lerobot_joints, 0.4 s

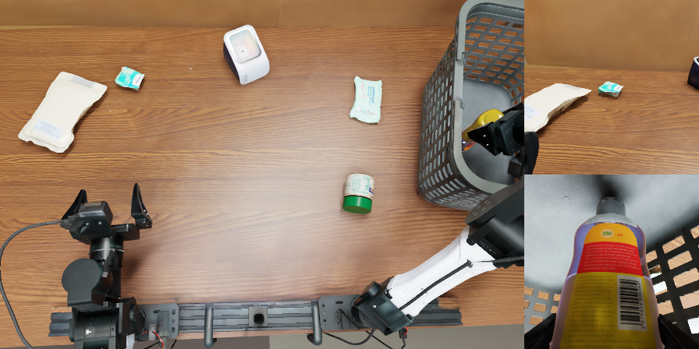R joints -48 127 118 -78 -30 103, 367 -523 163, 41 27 -87, -51 86 3, 56. L joints 3 1 0 -5 0 -2, 244 259 190, 99 6 -9, 6 -100 3, 98. Camera 50 -2 903, 30 -4 -95, -5 -100 3
{"right_j1.pos": -47.6, "right_j2.pos": 126.6, "right_j3.pos": 117.9, "right_j4.pos": -77.6, "right_j5.pos": -29.8, "right_j6.pos": 102.8, "right_grip.pos": 57, "left_j1.pos": 3.2, "left_j2.pos": 0.6, "left_j3.pos": 0.2, "left_j4.pos": -5.1, "left_j5.pos": -0.2, "left_j6.pos": -1.8, "left_grip.pos": 100}

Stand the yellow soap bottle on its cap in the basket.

{"right_j1.pos": -47.5, "right_j2.pos": 126.4, "right_j3.pos": 116.0, "right_j4.pos": -75.9, "right_j5.pos": -29.4, "right_j6.pos": 102.7, "right_grip.pos": 16, "left_j1.pos": 3.2, "left_j2.pos": 0.6, "left_j3.pos": 0.2, "left_j4.pos": -5.1, "left_j5.pos": -0.2, "left_j6.pos": -1.8, "left_grip.pos": 100}
